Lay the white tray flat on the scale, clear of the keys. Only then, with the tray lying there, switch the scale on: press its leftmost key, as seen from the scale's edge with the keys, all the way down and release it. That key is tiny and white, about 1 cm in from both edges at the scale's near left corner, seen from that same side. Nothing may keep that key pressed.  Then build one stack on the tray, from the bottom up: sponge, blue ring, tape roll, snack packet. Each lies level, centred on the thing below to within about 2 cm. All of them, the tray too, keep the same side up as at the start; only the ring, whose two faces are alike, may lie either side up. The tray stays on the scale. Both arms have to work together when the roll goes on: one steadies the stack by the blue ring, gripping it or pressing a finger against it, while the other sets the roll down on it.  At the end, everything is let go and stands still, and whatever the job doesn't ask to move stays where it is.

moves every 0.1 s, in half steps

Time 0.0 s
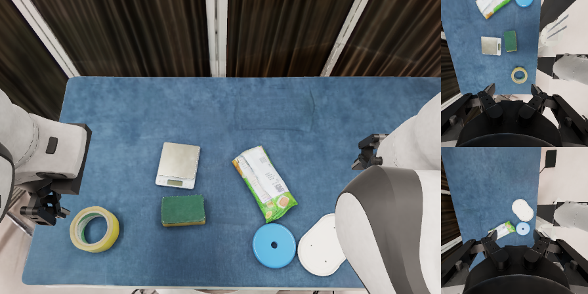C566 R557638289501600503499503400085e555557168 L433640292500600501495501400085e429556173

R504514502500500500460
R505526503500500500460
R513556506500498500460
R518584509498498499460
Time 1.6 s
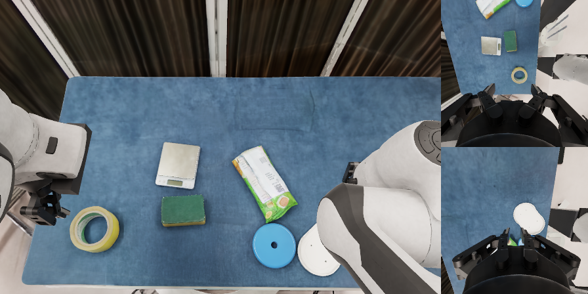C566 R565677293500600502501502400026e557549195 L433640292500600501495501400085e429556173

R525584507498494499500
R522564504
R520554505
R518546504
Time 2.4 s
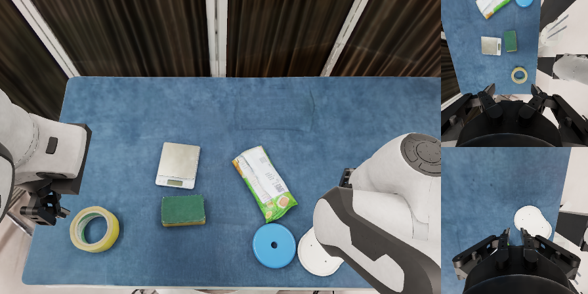C566 R568689294500600501502501400026e558548209 L433640292500600501495501400085e429556173

R514532502
R514526504
R513524506
R513522506
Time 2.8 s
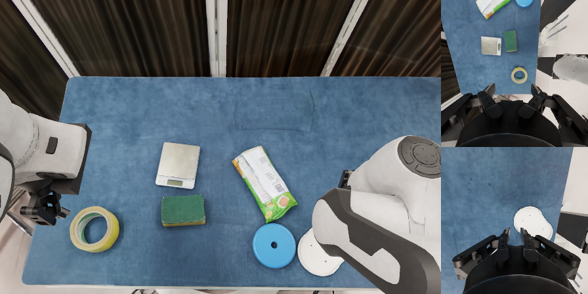C566 R568692294500600500502500400026e558548212 L433640292500600501495501400085e429556173

R513518506
R513514506
R511512505
R511510505
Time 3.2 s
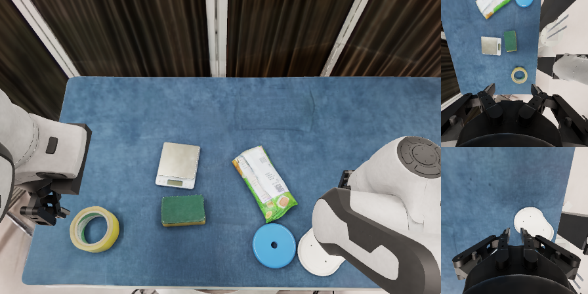C566 R568693295500600500502500400026e558549213 L433640292500600501495501400085e429556173

R509510504
R505508503
R504504502
hold
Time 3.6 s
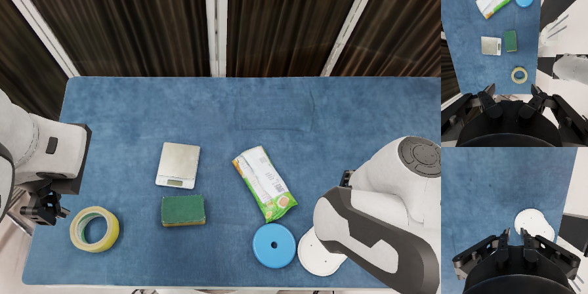C566 R570694295500600500503500400026e559549215 L433640292500600501495501400085e429556173

hold
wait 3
R499506497 L488508501
R499516497 L479516503500496500500
R499534497 L455534507498492499500
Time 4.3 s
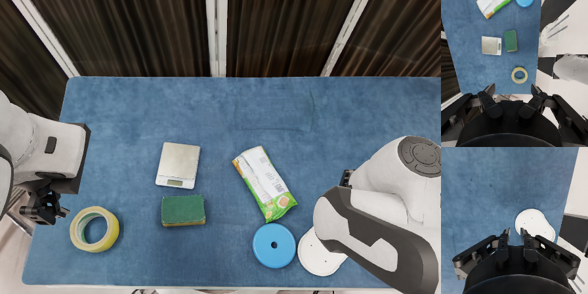C566 R570695296500600501503501400026e559549217 L432640293500600502496502400085e429556174

R500550496 L431552510498490499500
R498558495 L423562508497490501500
R499564493 L419568508496490500500
R498564495497504501500 L417570507496490500500
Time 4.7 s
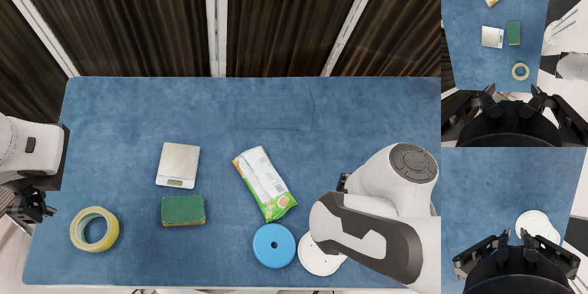C566 R570701295501600501504501400026e559550223 L424646294501600502502502400085e430555176

R495558496 L423566508496492500500
R496548498 L435558507496494503500
R495540502 L446548506
R494528504 L465534503
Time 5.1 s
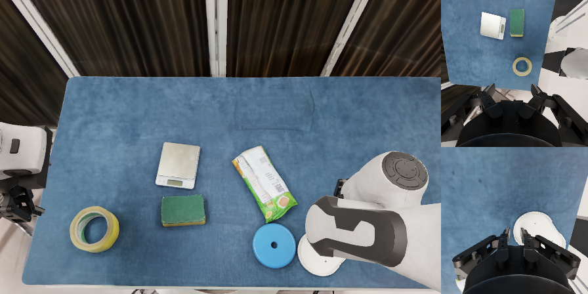C566 R571708294501600500503500400026e560553231 L414653296501600501507501400085e430552182

R493518506 L478524501
R491510505 L486516498
R491504505 L488512497
R491502505501500503474 L491510496
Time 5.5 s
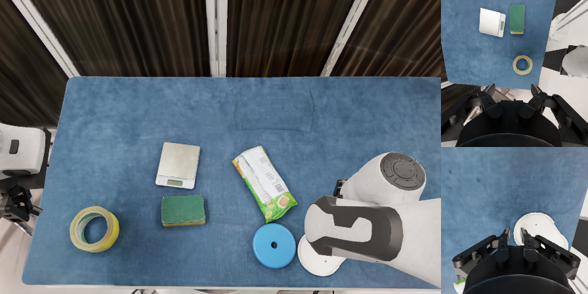C566 R571710294501600500503500400025e560554234 L412655296500600500507500400085e430552184

R489502504501500503474 L495508497
R489502504501500503477 L496506498
R492502503500500500486
R496502500500500500494
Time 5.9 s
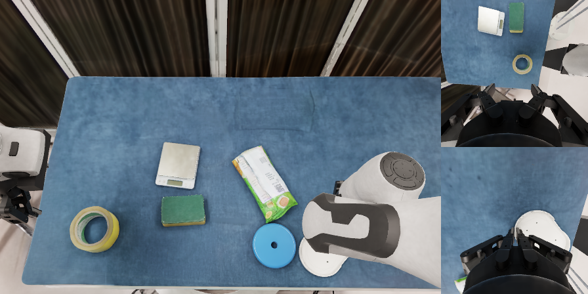C566 R570710295500600500503500400005e559554234 L412656296500600500506500400085e430552185

R498502499500502500495
R498502499500502500495
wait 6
R498496499
R498488499
R498458499
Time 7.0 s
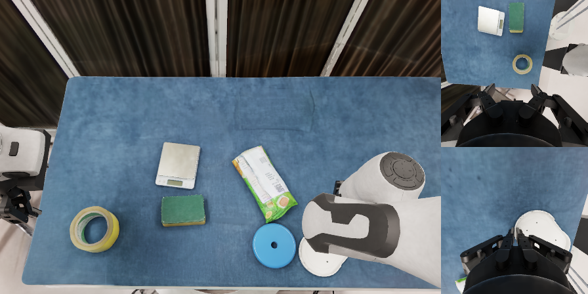C566 R570710295500600500502500400005e559554234 L412656296500600500506500400085e430552185

R497430501
R496426500
R487406505500502500495
R478396505500504500495
